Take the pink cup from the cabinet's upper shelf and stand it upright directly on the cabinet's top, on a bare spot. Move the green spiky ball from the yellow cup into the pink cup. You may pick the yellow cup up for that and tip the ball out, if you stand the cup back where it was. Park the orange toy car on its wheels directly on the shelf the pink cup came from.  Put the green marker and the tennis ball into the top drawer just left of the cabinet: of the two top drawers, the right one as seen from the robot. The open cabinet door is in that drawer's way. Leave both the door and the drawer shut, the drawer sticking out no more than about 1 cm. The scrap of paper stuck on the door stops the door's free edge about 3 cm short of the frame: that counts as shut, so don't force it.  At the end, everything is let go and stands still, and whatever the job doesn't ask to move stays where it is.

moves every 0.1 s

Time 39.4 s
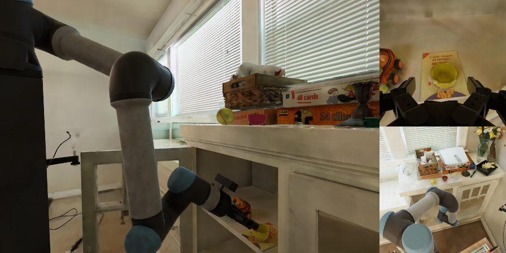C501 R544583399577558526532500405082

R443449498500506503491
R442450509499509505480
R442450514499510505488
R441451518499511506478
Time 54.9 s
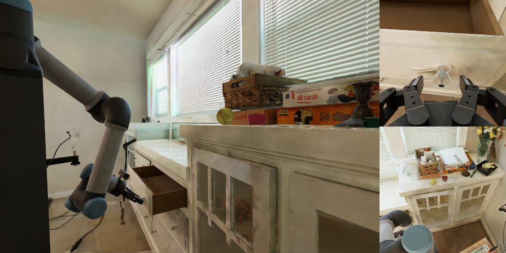C501 R432601482564564542555500416058

R490476493
R491463487499501501500
R496459484499501502500
R515460474497502506490
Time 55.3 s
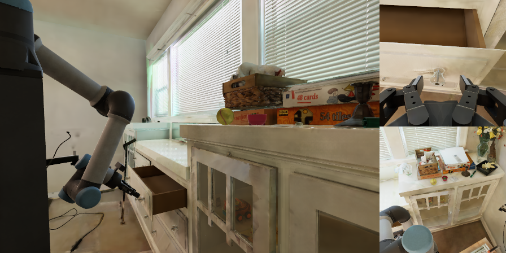C501 R430589477563566540554500416058

R530463467496503509490
R546464459494505512482
R549463458493505512491
R551461455494506511483
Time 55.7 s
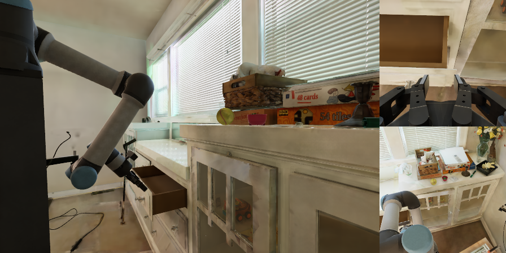C501 R444576462555578531549500413041

R549460454495507510490
R547459452496509508490
R546459452497509507500
R544458451498510505500
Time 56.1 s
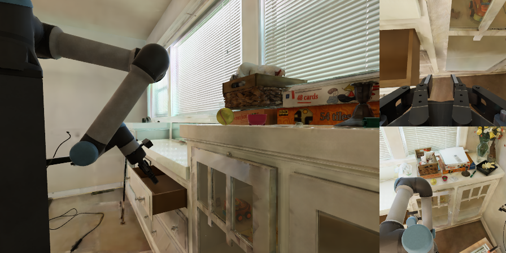C501 R461562444549585521539500408030

R543456450499511504500
R541456450500512502500
R541455449500512502500
R540456449500512501500
